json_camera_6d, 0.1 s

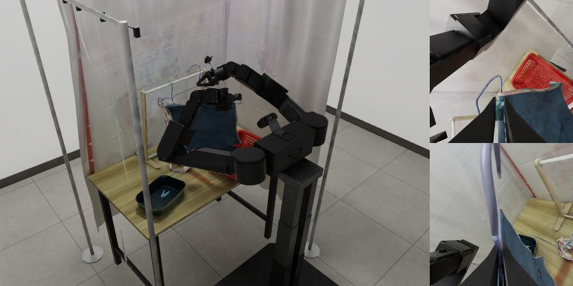R -76 -284 1816, -91 42 3, 6 6 100, 4. L 84 -191 1761, 60 4 80, 3 100 -7, 10. Base. Camera 1343, 0 -83 -56
{"right": {"position": [-0.076, -0.284, 1.816], "rotation": [-0.418, -0.905, 0.081, 0.059, 0.062, 0.996], "gripper": 0.004}, "left": {"position": [0.084, -0.191, 1.761], "rotation": [0.800, -0.069, -0.596, 0.034, 0.997, -0.069], "gripper": 0.010}, "base": [0.000, 0.000, 0.000]}

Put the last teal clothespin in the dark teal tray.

{"right": {"position": [-0.076, -0.284, 1.816], "rotation": [-0.419, -0.904, 0.081, 0.058, 0.063, 0.996], "gripper": 0.000}, "left": {"position": [0.079, -0.190, 1.743], "rotation": [0.793, -0.099, -0.602, 0.058, 0.995, -0.087], "gripper": 0.000}, "base": [0.000, 0.000, 0.000]}
